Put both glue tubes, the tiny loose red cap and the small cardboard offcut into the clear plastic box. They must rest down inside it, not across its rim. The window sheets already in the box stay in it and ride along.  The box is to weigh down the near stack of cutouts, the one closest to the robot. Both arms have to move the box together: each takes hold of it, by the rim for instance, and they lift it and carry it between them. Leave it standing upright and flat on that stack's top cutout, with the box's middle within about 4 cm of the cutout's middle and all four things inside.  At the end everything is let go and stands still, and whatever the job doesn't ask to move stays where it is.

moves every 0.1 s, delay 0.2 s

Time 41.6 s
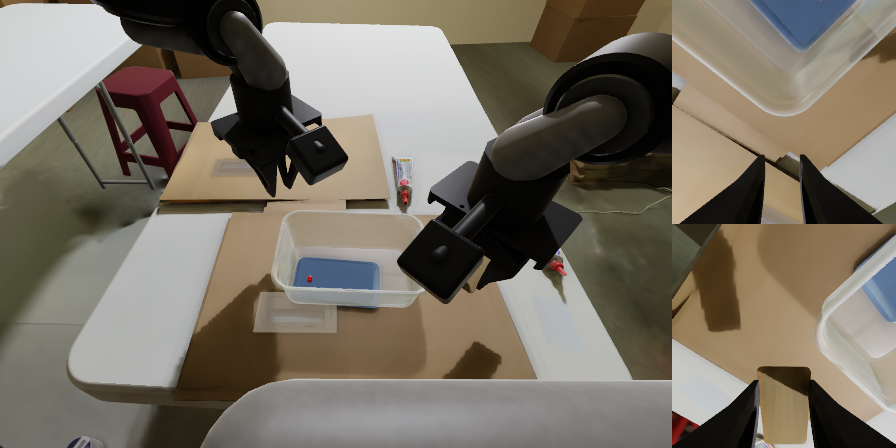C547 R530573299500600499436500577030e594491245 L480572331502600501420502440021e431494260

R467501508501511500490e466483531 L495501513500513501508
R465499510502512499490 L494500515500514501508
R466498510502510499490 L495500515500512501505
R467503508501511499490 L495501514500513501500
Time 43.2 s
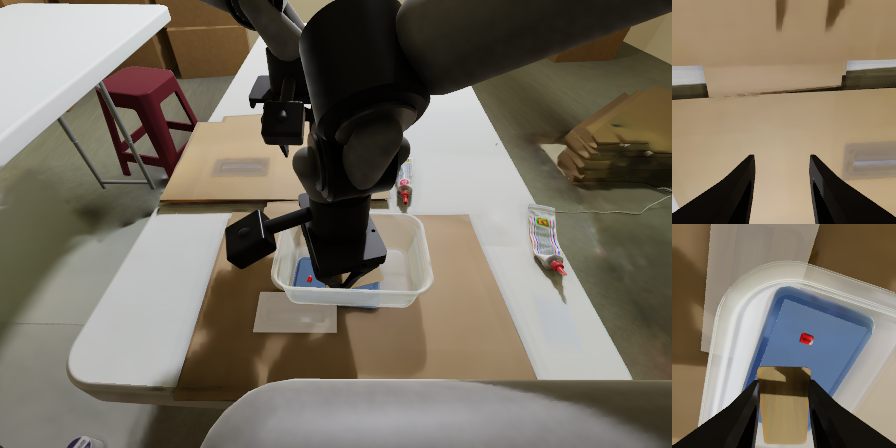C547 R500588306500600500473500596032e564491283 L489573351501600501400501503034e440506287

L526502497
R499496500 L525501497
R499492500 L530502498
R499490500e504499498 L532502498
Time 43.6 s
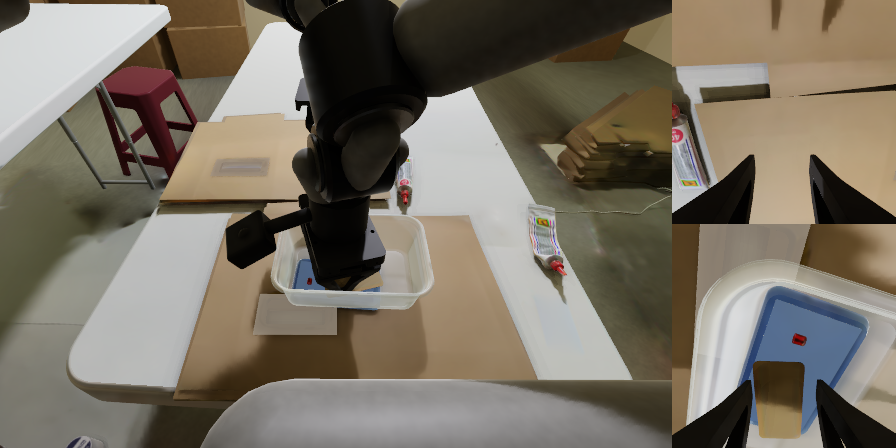C547 R500588306500600500473500596040e564491283 L502574350502600500400502504034e445506291

R499490502e504499498 L527502496
R501489501 L520501499
R501488501 L517501501
R500486502 L516502501
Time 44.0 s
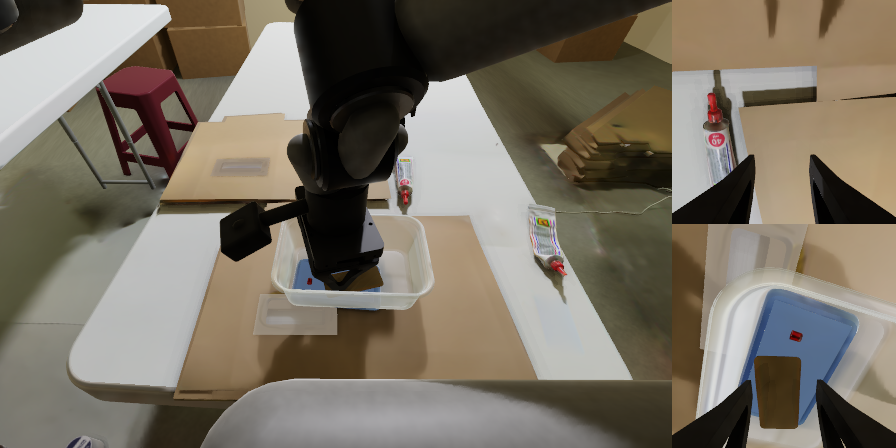C547 R499585306499600499474501596040e565490282 L512575349501600500400501504034e450507293

R501488502 L515501500
R501490501 L512501501
R501491502 L510500501
R500491501 L509500501
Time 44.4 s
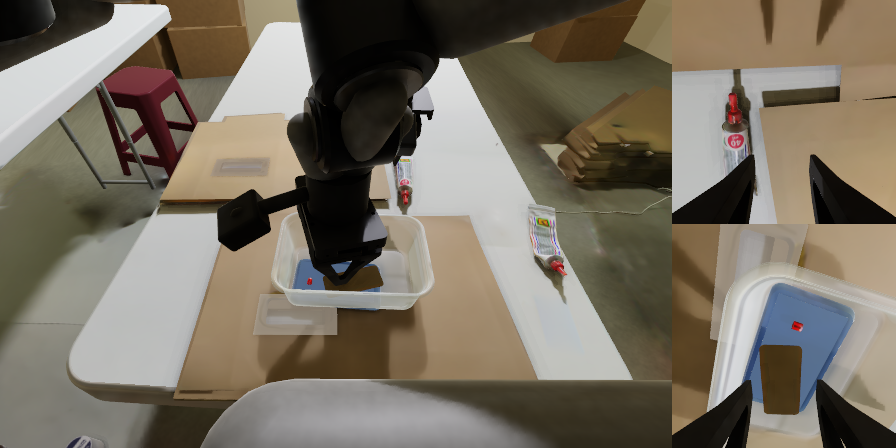C547 R499581306499600499474501597040e566489280 L517576349500600500400500504034e453507295

R501491501 L509499501
R500491501 L509499501
R501493502 L508499500
R500495502 L505499500
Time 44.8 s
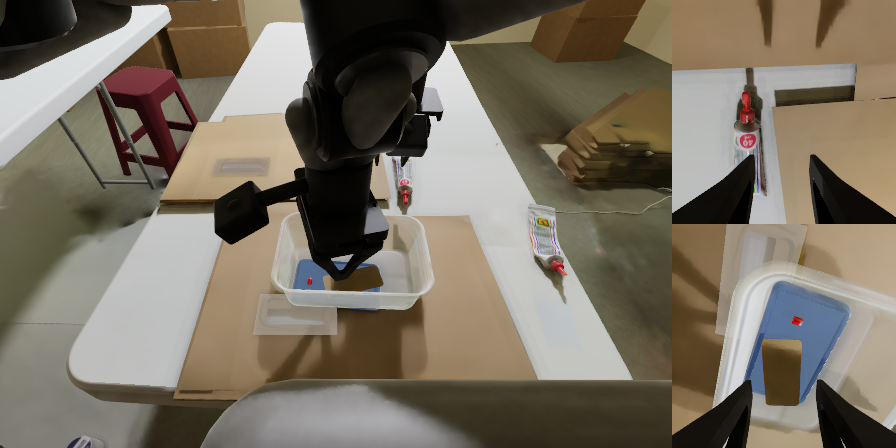C547 R499578306499600499474501596040e566488279 L519576349500600500400500504034e455508296

R501497502 L503499501
R500497502 L501499501
R500498502
R500498502 L501499501
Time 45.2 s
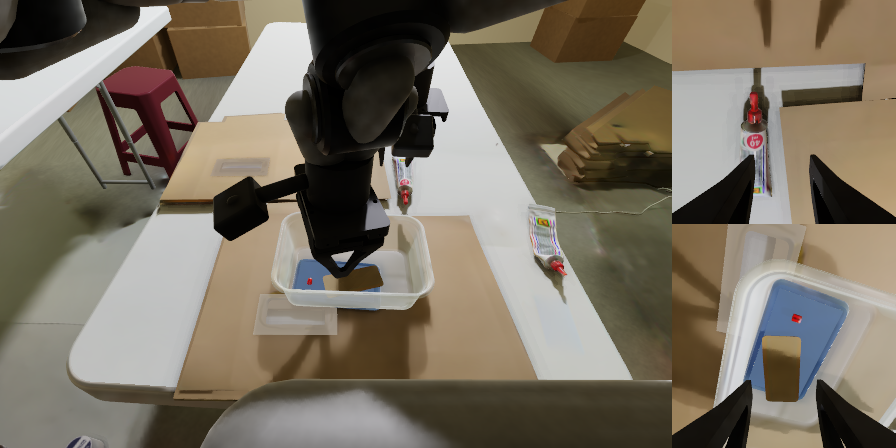C547 R499578306499600499474501596040e567487278 L520577349500600500400500504034e455508296

R500498501 L501499501
hold
hold
hold
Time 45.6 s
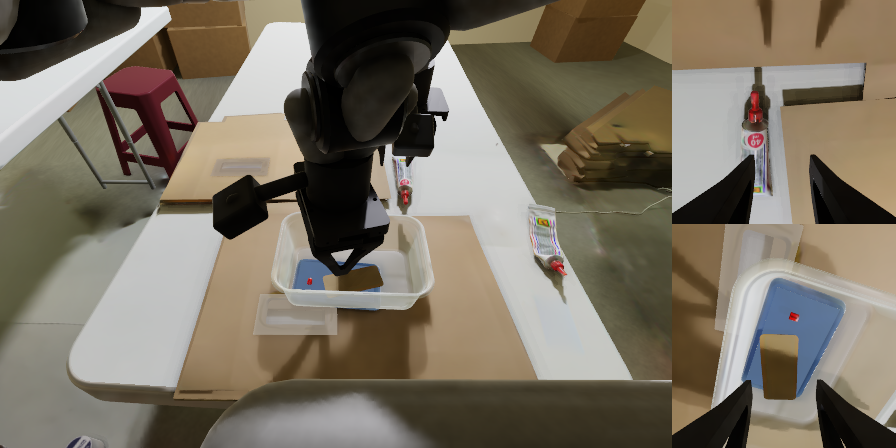C547 R499577306499600500473500596040e568487277 L520576350501600500400501504034e456509297

R514493500500494500500 L511506505
R527487500499488500500 L520512510
R524489502500492500500 L517512506
R526496503500492500500 L510510504
R530501500500487500500 L506508507
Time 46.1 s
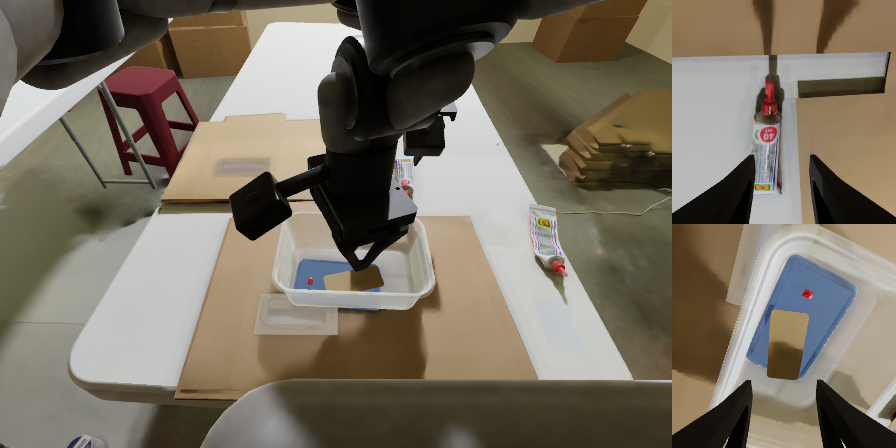C547 R507573307500600500464500593040e575486270 L526579352501600499400501504034e459511299

R531502500499490500500 L503507508
R529499503500490501500 L502505502
R532501502500486501500
R530502501500490500500
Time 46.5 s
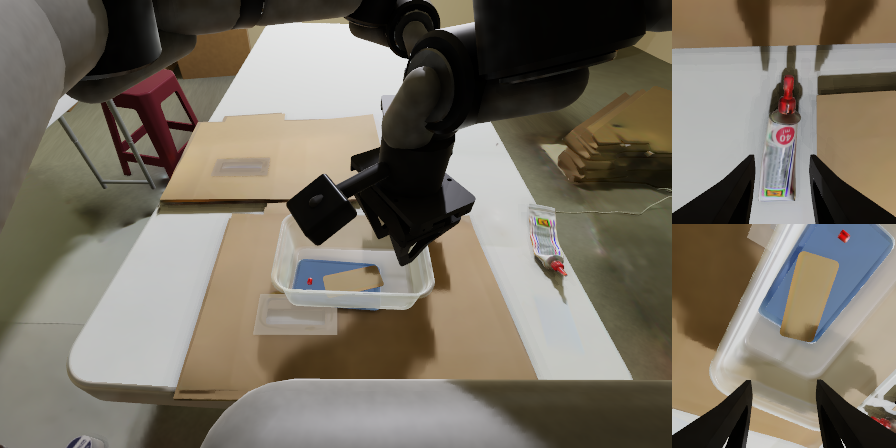C547 R517573307500600500447500585040e584487261 L528582354501600499400501503034e462513301

R530500505500490500500
R532501505500486500500
R531502506499491501500 Le503495498
R530501510500491501500 Le503495498
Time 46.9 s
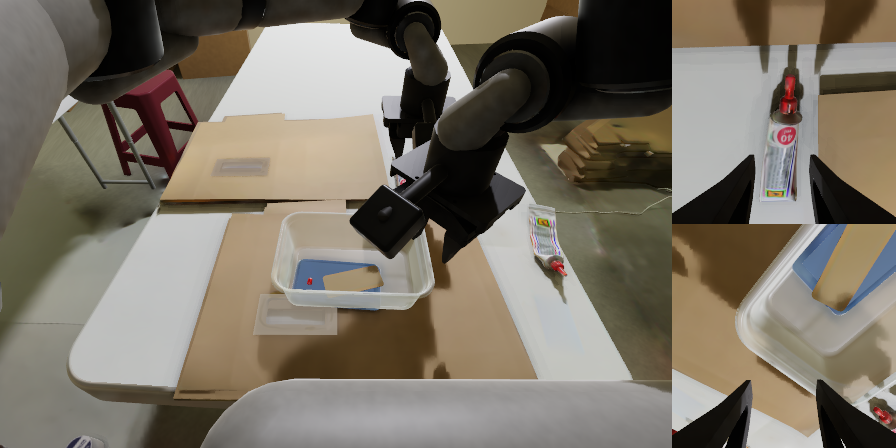C547 R529574307501600500431500573040e592490253 L528582354501600500400501503034e462513301

R533503511499488500500
R532504510499490500500 L501501498
R530504513499491501509 L501501498
R531504515499488501509
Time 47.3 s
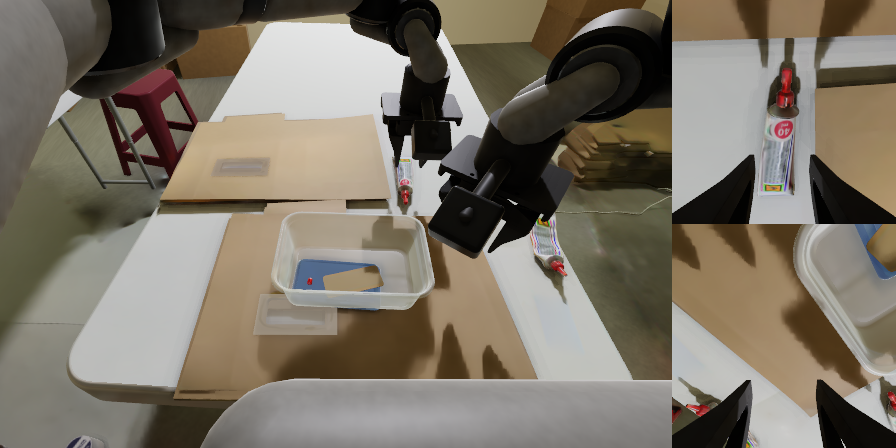C547 R541574312501600502421500561040e597493247 L527581355500600501400500503034e463513301

R532504516499490500506
R530503516499490500500
R530503517499488501500
R531504519499489501500
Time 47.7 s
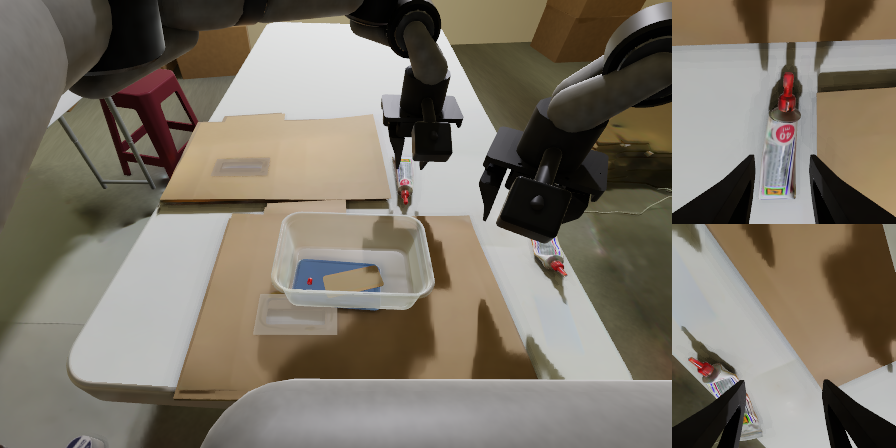C547 R552574318501600501412500547048e600496248 L528581354501600500400501503034e463513301

R529507517499490501500
R526509514499491501500
R523509512499492501500
R512506506499496501500
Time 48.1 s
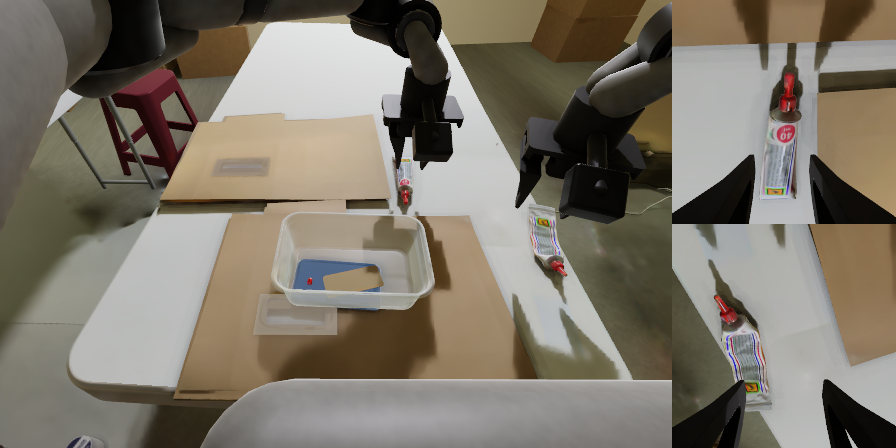C547 R565575325501600501406501533048e601498252 L528581354501600500400501503034e463512301

R509507505499498501500
R509509505
R511510505499498501500
R508508503
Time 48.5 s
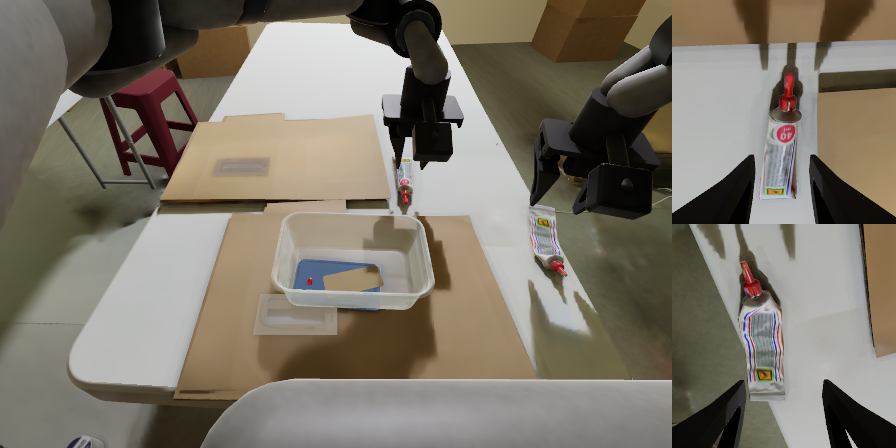C547 R571577328501600501404501529048e601499254 L528581354501600500400501503034e463512301

R505506503
R503505501
R503505501499499502509
R503506501499499502509
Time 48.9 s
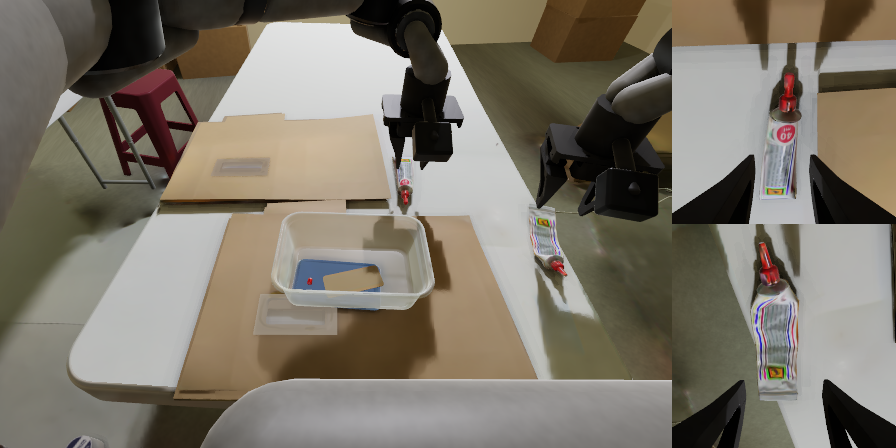C547 R574579329501600501404501528048e602500256 L528581354501600500400501503034e463512301

R505507502499500501505
R505508501
R502505501
R500503500
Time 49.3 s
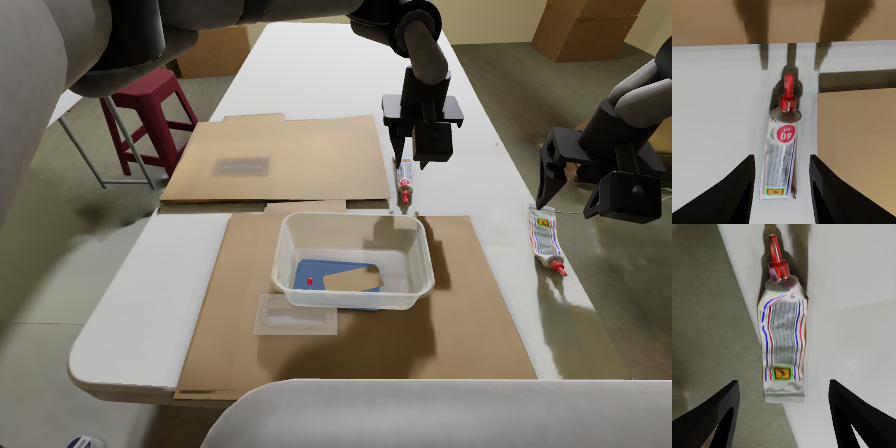C547 R576581330501600501404501527056e602501257 L528581354501600500400501503034e463512301

R499502500
R499502500
R499502500
R499502500
hold
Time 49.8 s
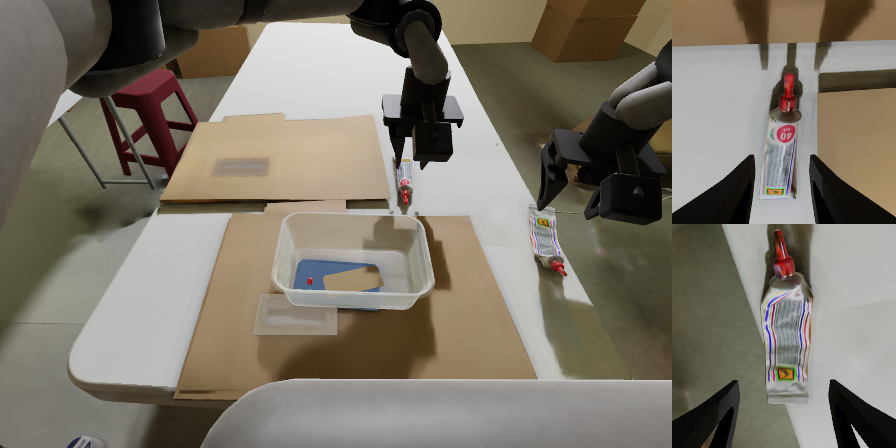C547 R576581330501600500404501527056e602501257 L528581354501600500400501503034e463512301

hold
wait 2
R501503504 L499504500
R502505508 L499507500500501500500
R504512514 L499513501500503500500
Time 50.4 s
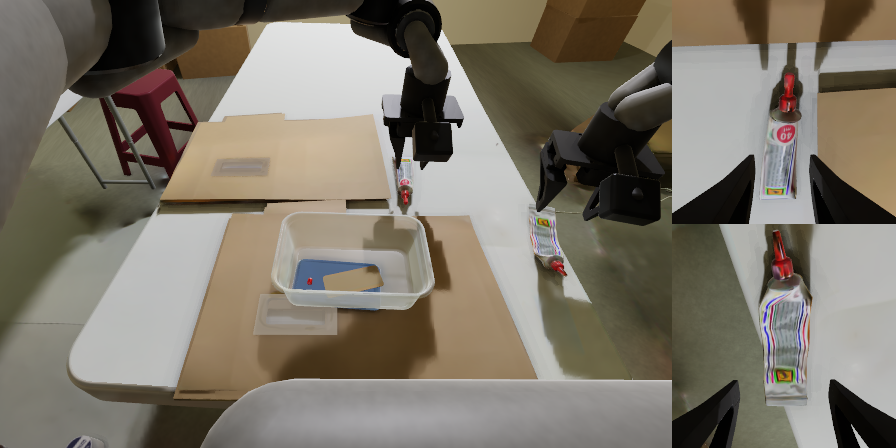C547 R576582330500600500404500527056e602502259 L528581354501600500400501503034e463513301

R506516519 L498519501500505500500
R506518520500501500500 L499520500500503500500
R505518518 L499517500
R502517510 L499514501
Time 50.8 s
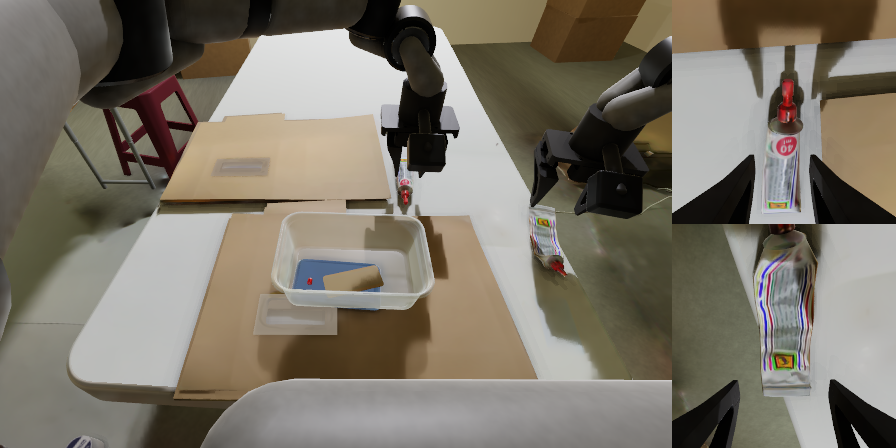C547 R578587337500600501404500528056e602504264 L527587354502600500400502508034e463515302

R501516503 L500514501
R500512500 L499512501
R500509499 L500510500
R500506499500500500471 L499505501500500501476
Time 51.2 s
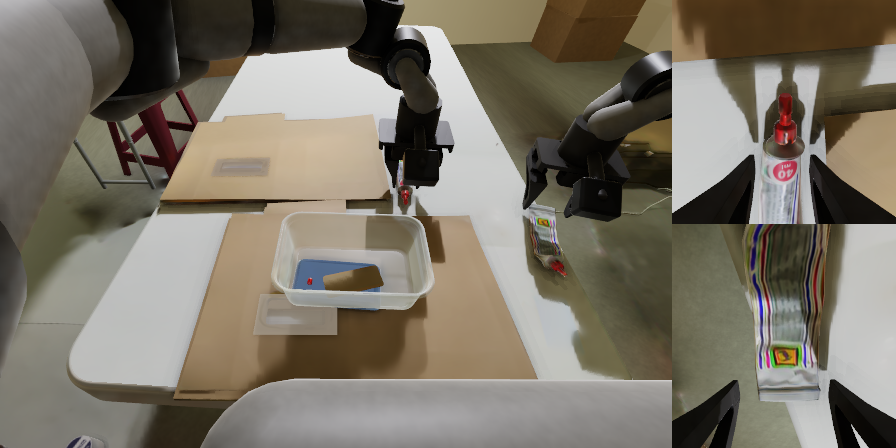C547 R579592340500600501404499528056e601507269 L528592354502600499400502509034e463517303

R500503499500500500471 L499503501500500501476
R500502498499500500483 L499501501501500500486
R500502498500500500491 L499501501501500500490
R500502499500500500491 L498501501500500501490
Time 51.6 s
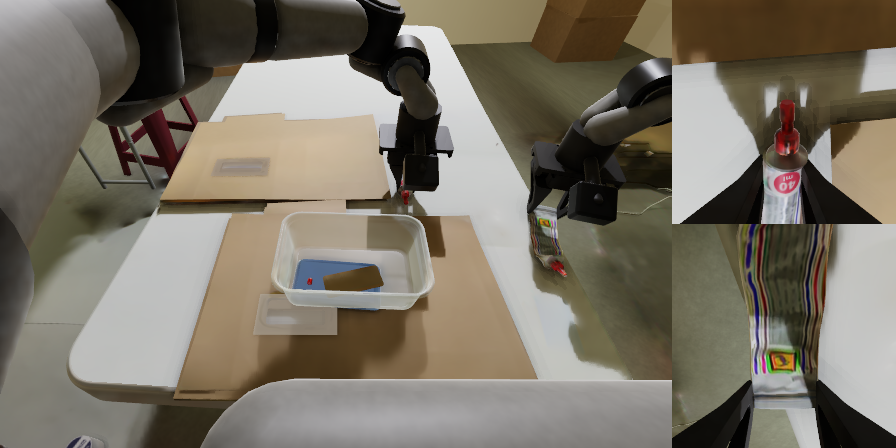C547 R579593341499600501404499528036e601507269 L528593354502600499400502509021e464518303

R500502499499500500492 L498501502500500501490
R500502499 L498501502
R500498498 L499497500
R500495498 L499492500
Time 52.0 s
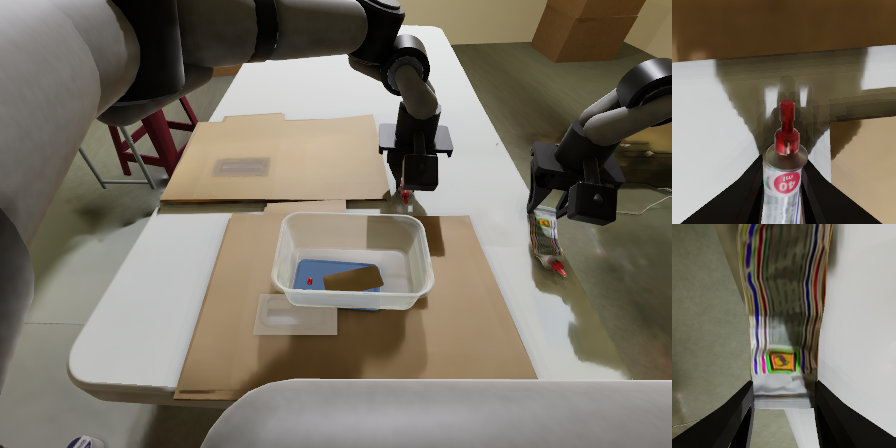C547 R579593341499600501404499528036e601507269 L528593354502600500400502508021e464518303

R500485499 L499481500500497500490
R500475500 L501471499500495500490
R502463503 L502465501501489500490
R502459504 L500465503501483500490
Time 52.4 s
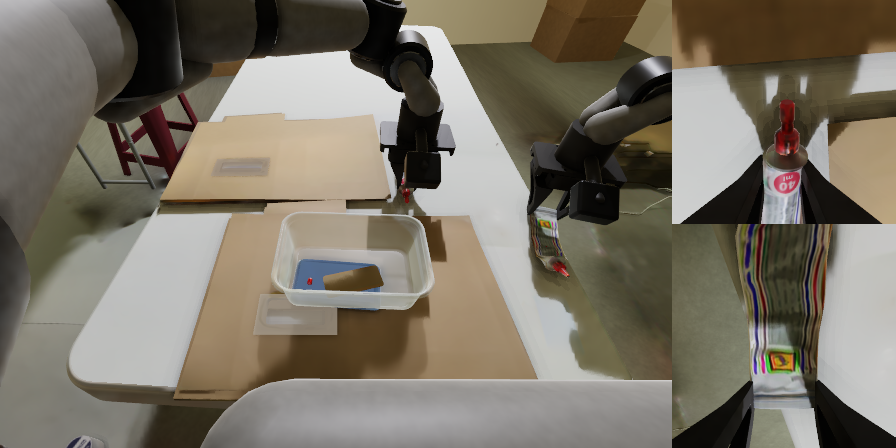C547 R578590339499600499404499527036e601506268 L528589353501600498400501507021e463516302

R502462504 L499467501501482500490
R501466504 L498470501501483500490
R501479502 L497483501500490500490
R500489503e502500496 L498492501500497500490
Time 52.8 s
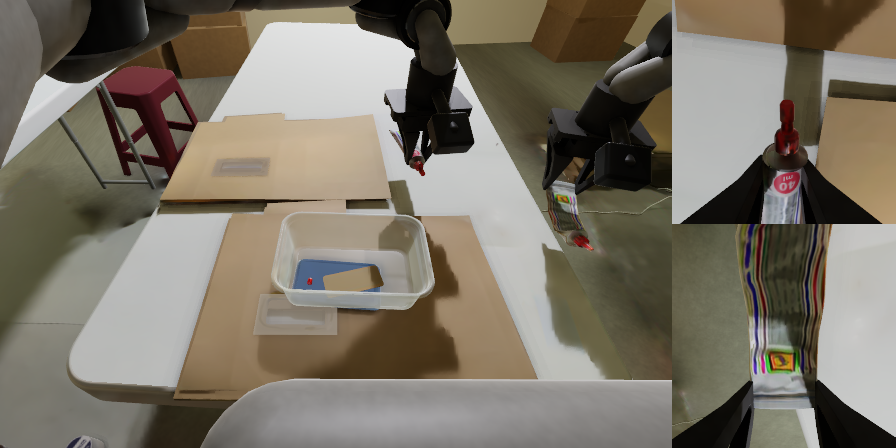C547 R579577339499600499404499528036e600503266 L529576354502600500402501483021e462509299

R499495502
R500498500
R501500499
hold
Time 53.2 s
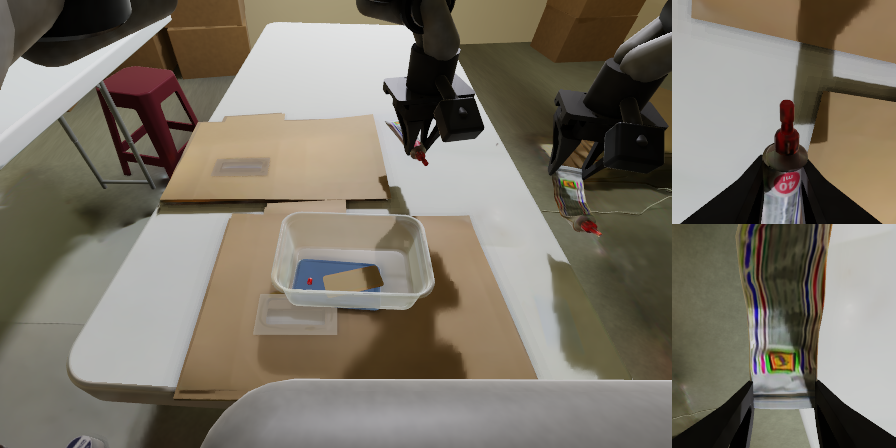C547 R579574341499600500404499528036e600502265 L529574354501600500402501480021e462507298

R500498500
R501498500
hold
hold
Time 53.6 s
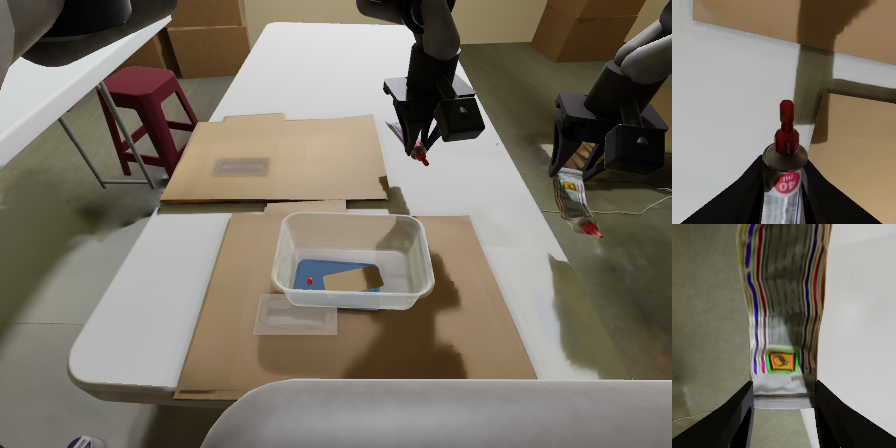C547 R579574340499600500404499528036e600502265 L529574354501600500402501480021e462507297

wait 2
L497500494500494500490
L495500489500489500490
L492500483501485500490
L492498481501482500490
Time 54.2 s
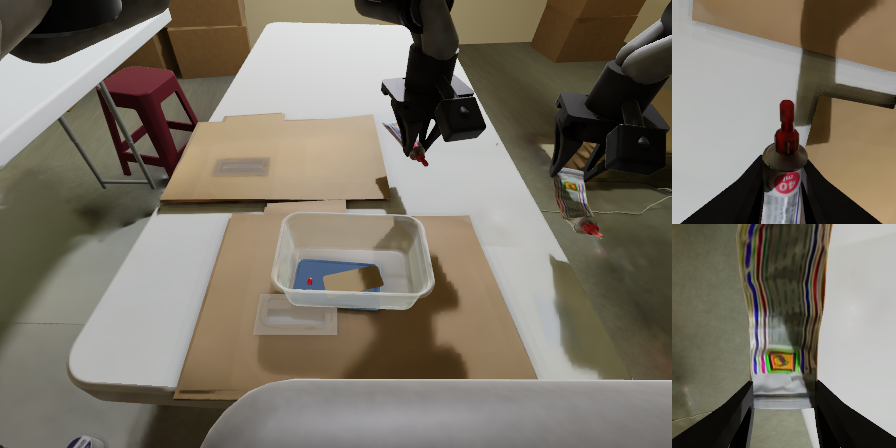C547 R579574340499600500404499528036e600502265 L527575352501600499404500472021e460505295

L490497479501481500490
L490497480501481500490
L490498480501481500490
L490498480501481500490
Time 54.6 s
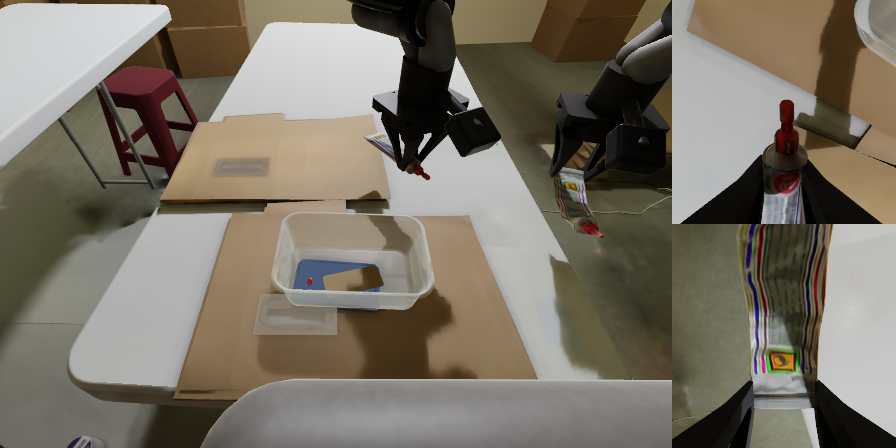C547 R579574340499600500404499528036e600502265 L524574343500600499415500448021e456498288

L490498479502481500490
L490498480502481500490
L490499480501481500490
L490499480501481500490e492493487
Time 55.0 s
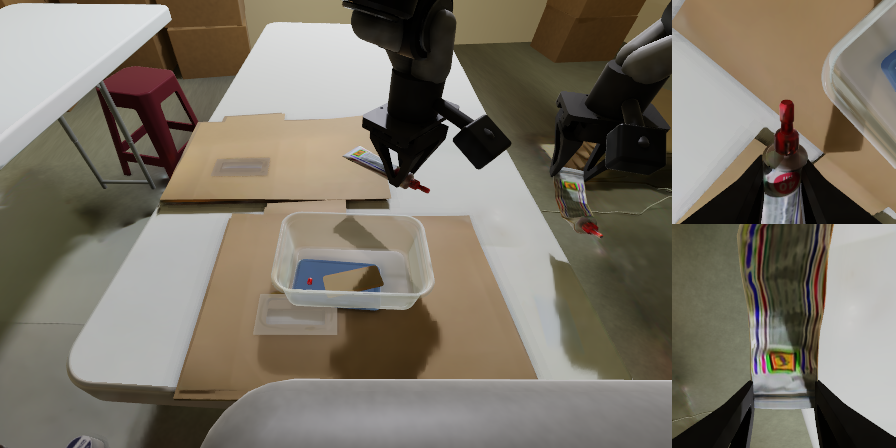C547 R579574340499600500404499528036e600502265 L520574335500600499432500426021e453493281

L490499480501481500490e492495488
L491499479501481500490
L492497481502481500490
L491498480502481500490
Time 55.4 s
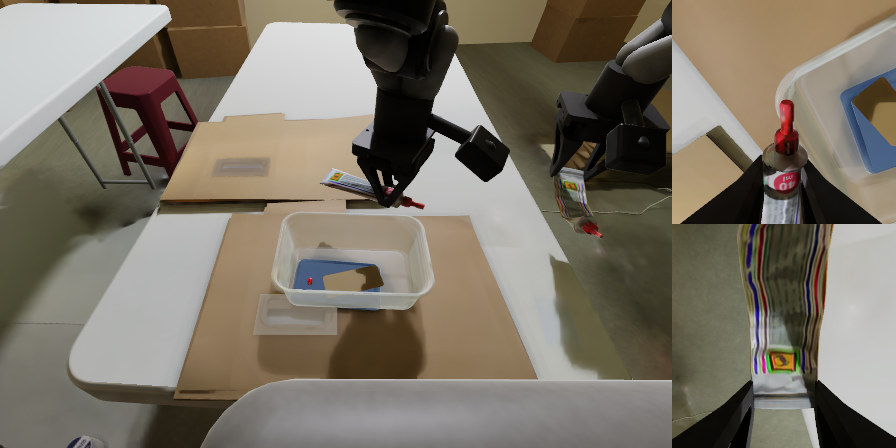C547 R579574340499600500404499528036e600502265 L515574326500600499456499410021e451490276

L491499481502481500490
L492500481502481500490
L495509486501487500490
L496519491501492500490
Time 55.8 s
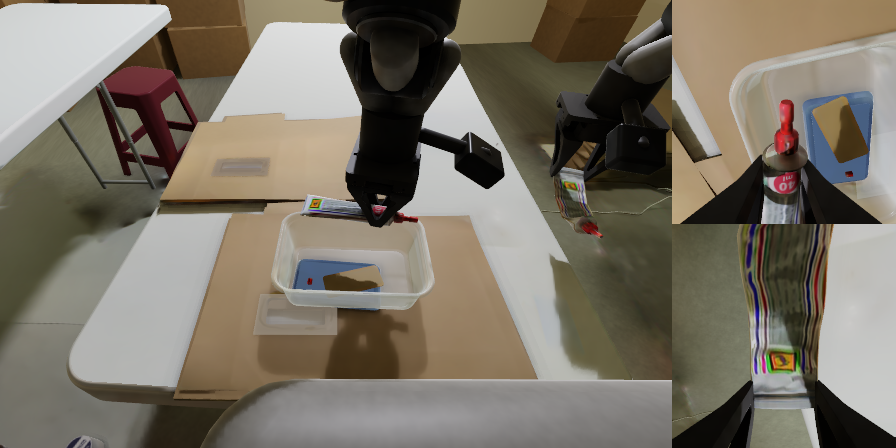C547 R579574340499600500404499528036e600502265 L511575317500600499483499401021e449489274

R500500500500506500490 L498526495501496500490e496515519
R500500500500511499490 L499529496e497518521
R501500499500516499490 L501525498
R501500499500518500490 L502520498
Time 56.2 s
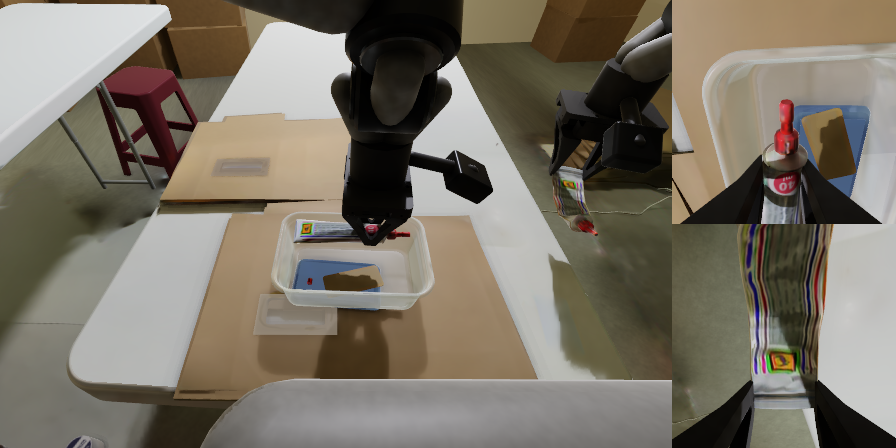C547 R579574341500600500406499535036e600502264 L509582316501600501492501400021e448492277

R501500499500520500490 L501512499500501500514
R501500499500520499490 L500506499500501500509
R500500499500519499490 L500495501500500500506
R500500499500519500490 L500489500
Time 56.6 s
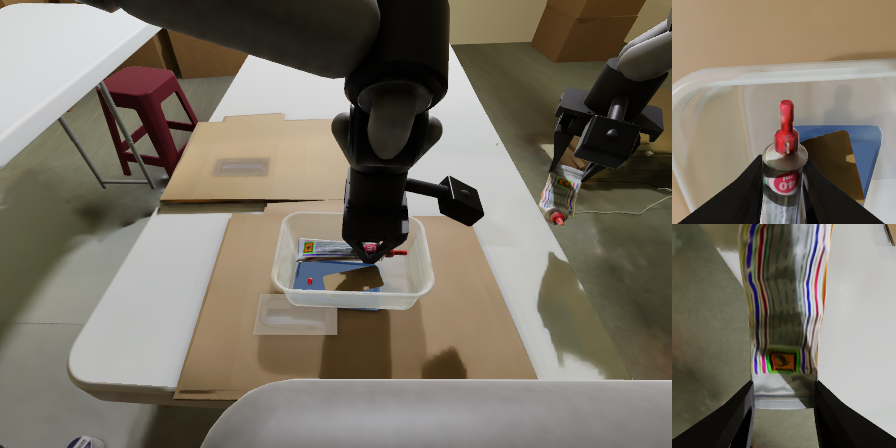C547 R579574340500600500420500559036e600500260 L510587315501600500492500400030e447494280

R497500497500519500490 L500476501
R494501494500518499490 L501464503
R494500495500511499490 L501471504
R486499492500508500490 L488480505
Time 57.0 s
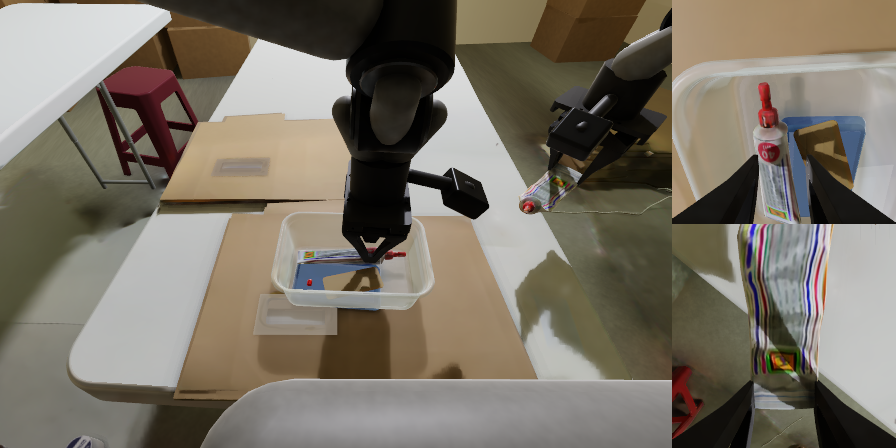C547 R577574340500600501438500579036e600498256 L510580315501600498492498400030e447492277

R478500487500510500490 L475484506
R476501486500507500490 L474484508
R475499487500507500490 L472490508
R472500486500509500490 L469494506
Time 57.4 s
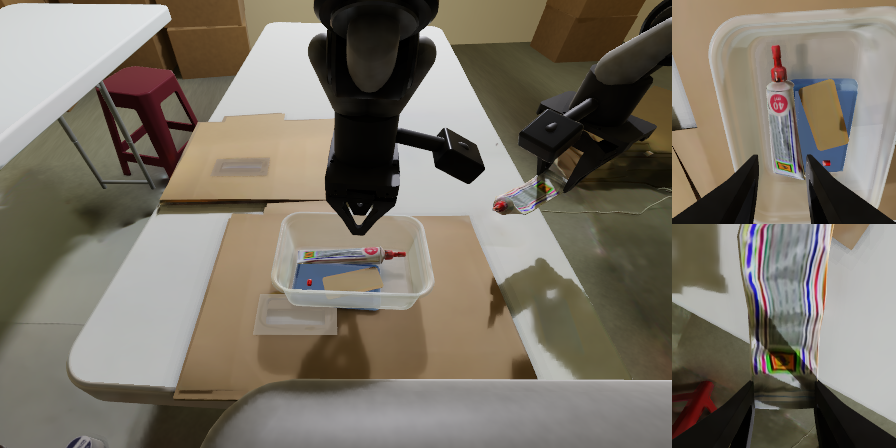C547 R570574335500600500448500585036e599497253 L503572317501600500492500400030e443489268

R466500483501508500490e499497496 L463494508
R477500489501504500490e501500498 L476495506e485505486
R478500490501505501490 L476495506e486505487
R477502487500509500490 L472496506
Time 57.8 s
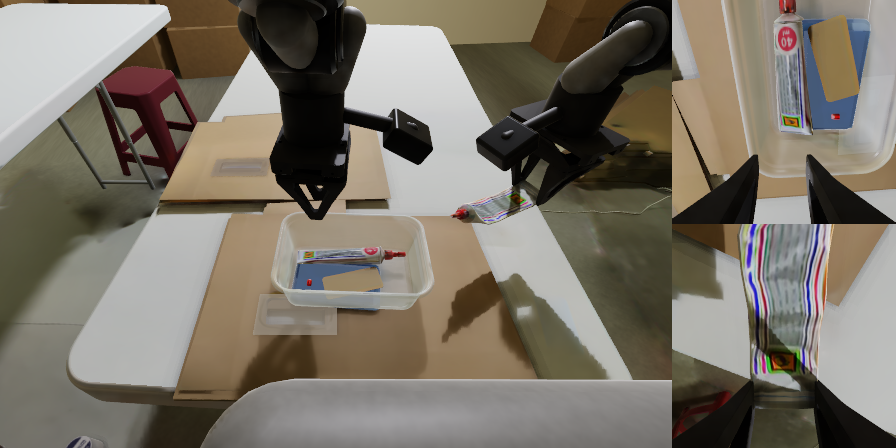C547 R558573329501600500456500590036e598495252 L491569320501600500492500400030e437489260

R466502481500508500490 L465493509
R475500489501504500490 L474496507
R478500491501505500490 L475495507
R473499488501508500490 L471495507
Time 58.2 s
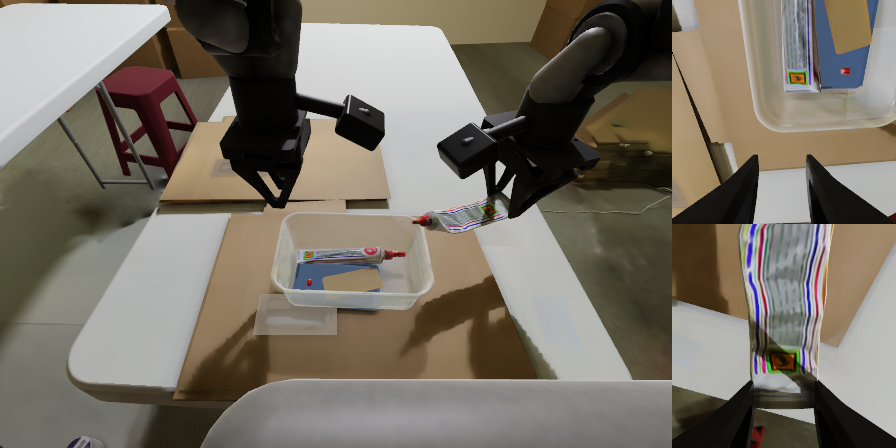C547 R549574323500600499466501594036e596493253 L480567322501600500492500400030e432491253

R465499484501508500490 L463494509
R476500489501504499490 L474495507
R478500490501505499490 L478496505
R473500487501508500490 L476496505
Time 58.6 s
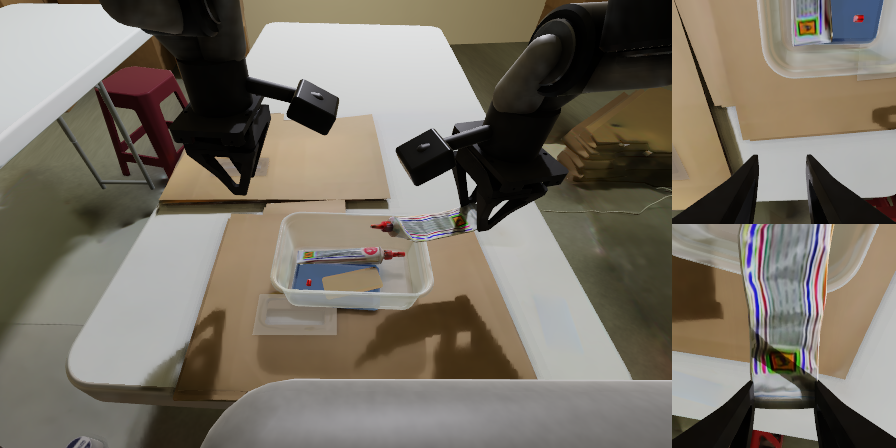C546 R540575316500600499478501598036e592492253 L470566324501600500491500400030e429494248

R465500483501507500490 L469496507
R478502489500504499490 L478497505
R478502490500505499490 L486499503
R473504486500508500490 L489501502
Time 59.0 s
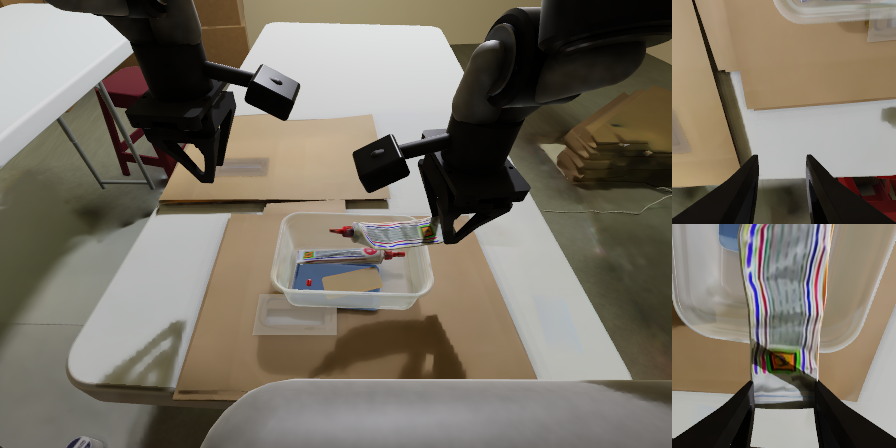C546 R529574310500600500488500599036e588490259 L462564326501600501491501400030e427495245

R470504485500506500490 L488501502
R481514489500504499490 L492501501
R488522495 L497502500
R495527498 L498502500
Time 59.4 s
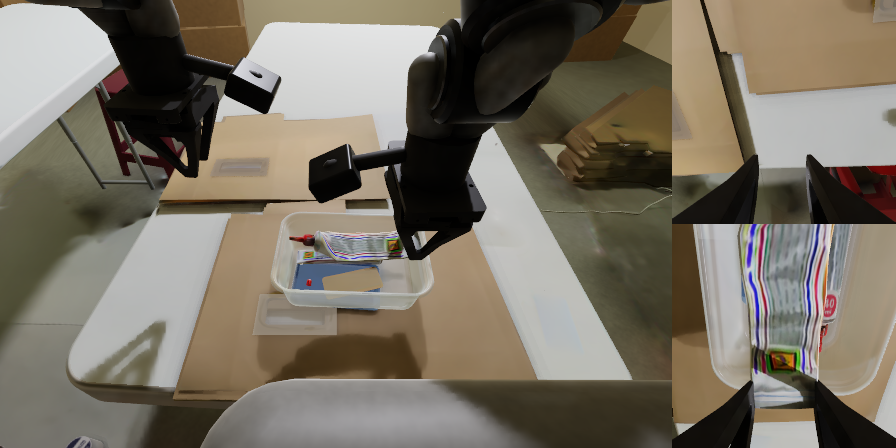C547 R518574307500600500496500600036e582489270 L458562328501600501492501400030e426494244

R500529500 L498502500
R501525501 L498502500
R499521501 L498502500
R500512501500501500514 L499502500
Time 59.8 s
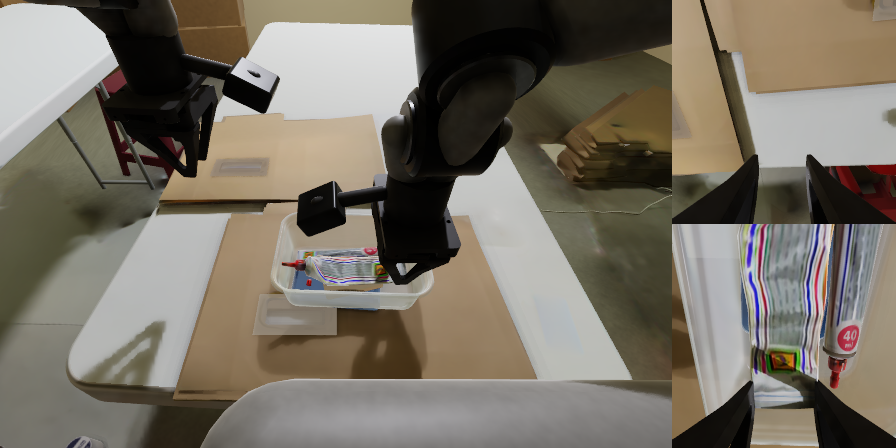C547 R517584306501600500497500600036e580492276 L457562328501600501491501400030e426494244

R500506502500501500510
R500502502500501500507
R501502502
R501502502
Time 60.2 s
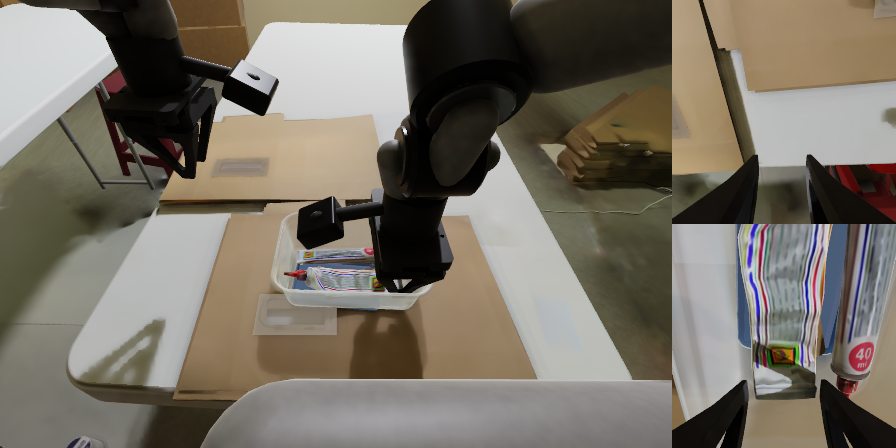C547 R517587306500600500497500600045e579494279 L457563328500600501491501400030e426494244

R501502502
R501497502
R501492501
R500481500
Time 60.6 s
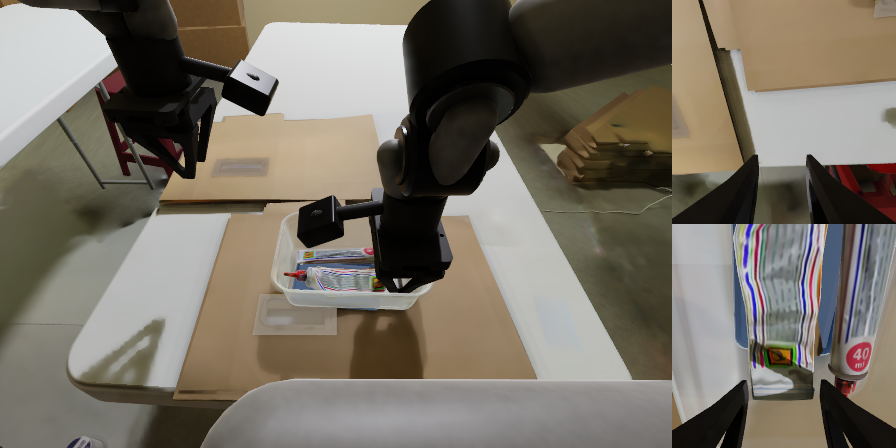C547 R517587306500600500498500600045e579493278 L457563328500600501491501400030e426494244

R500473502
R501474503
R501480501
R501484500
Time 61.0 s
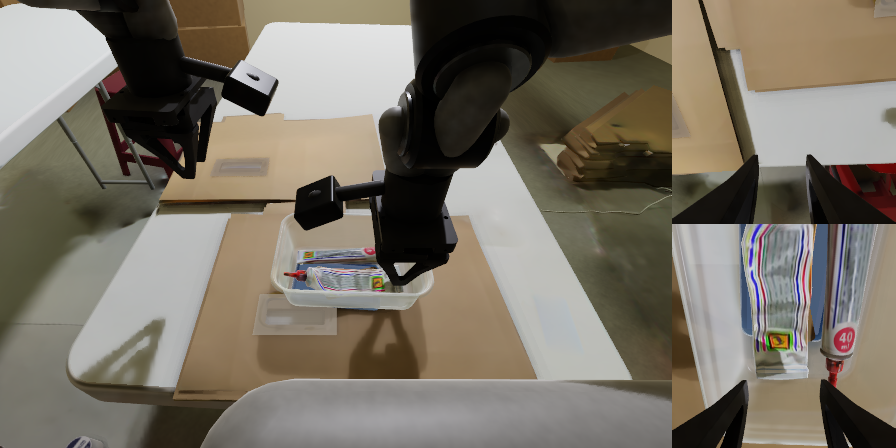C547 R517579306500600499498501600045e580491275 L457563328500600501491501400030e426494244

R501486501
R501488500
R500489500
R501490500
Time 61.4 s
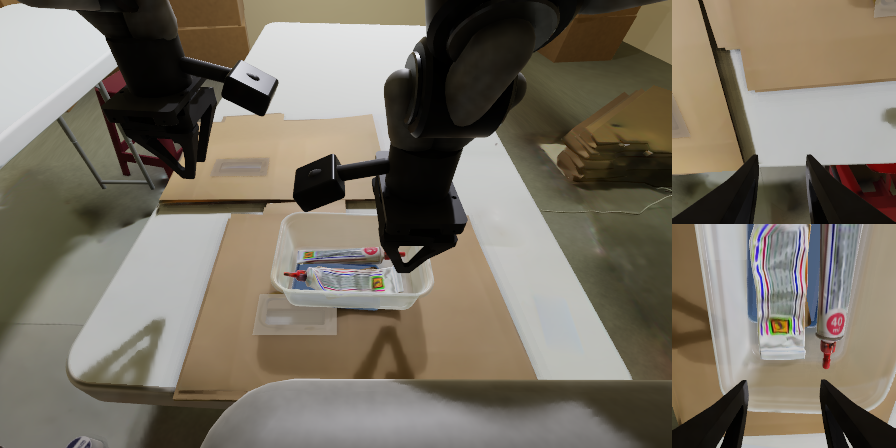C547 R517574306500600499498501600045e580489271 L457563328500600501491501400030e426494244

R501491500
R501491501
R500492500
R500495501
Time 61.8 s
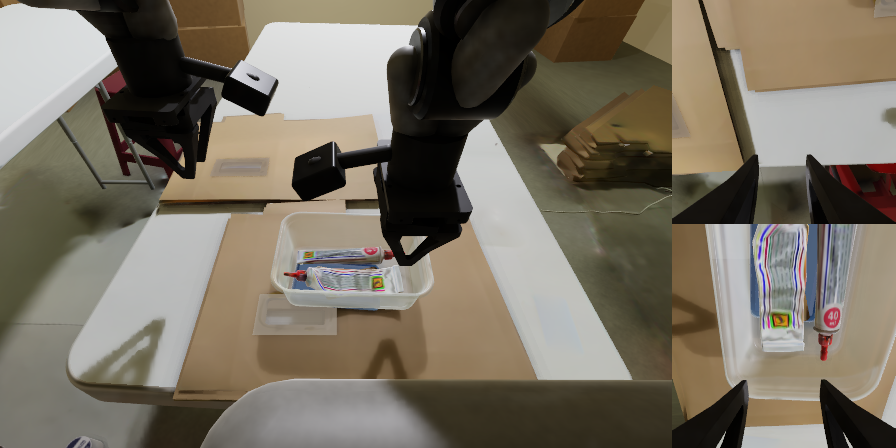C547 R517571306500600499498501600045e580488270 L457563328500600501491501400030e426494244

R501497500
hold
R501498500
hold
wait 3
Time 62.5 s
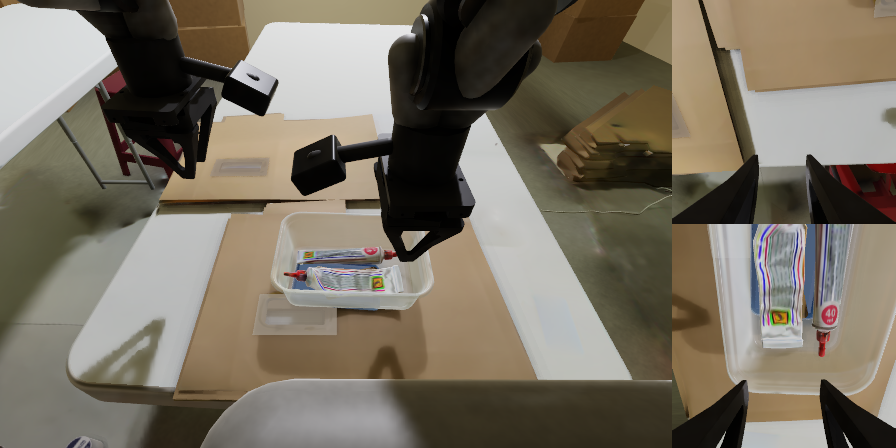C547 R517570306500600499498501600045e581487269 L457563328500600501491501400030e426494244

hold
hold
hold
hold
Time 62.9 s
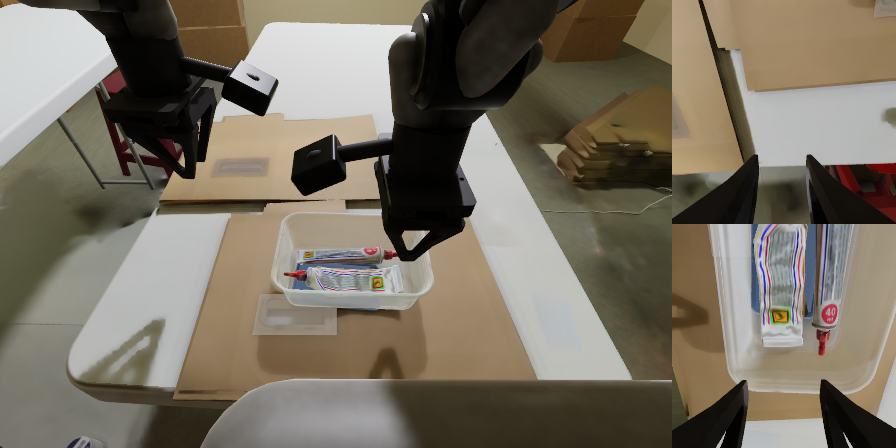C547 R517570306500600499498501600045e581487269 L457563328500600501491501400030e426494244

hold
hold
hold
hold
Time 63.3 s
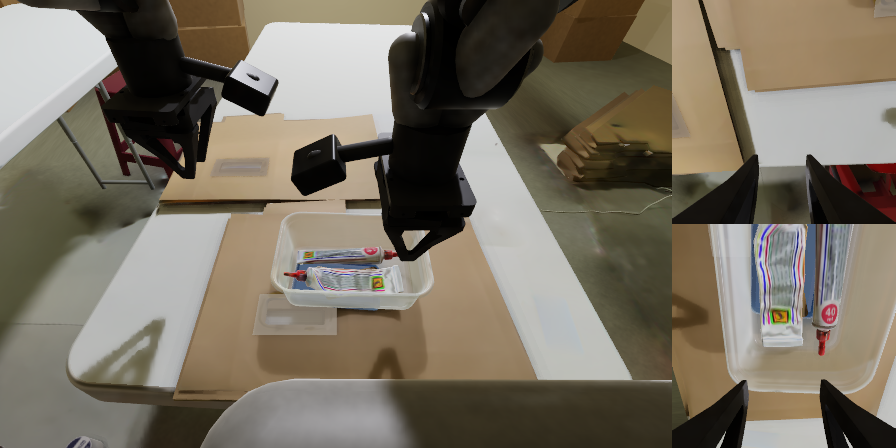C547 R517570306500600500498500600045e581487269 L457563328500600501491501400030e426494244

hold
hold
hold
hold
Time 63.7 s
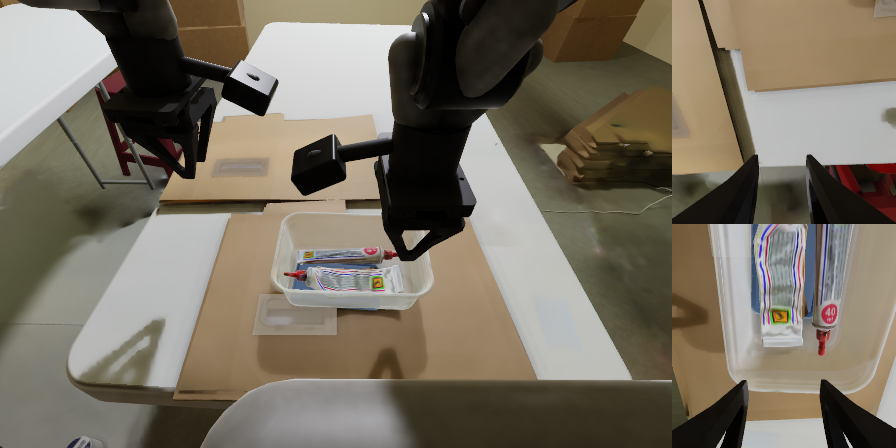C547 R517570306500600500498500600045e581487269 L457563328500600501491501400029e426494244

done
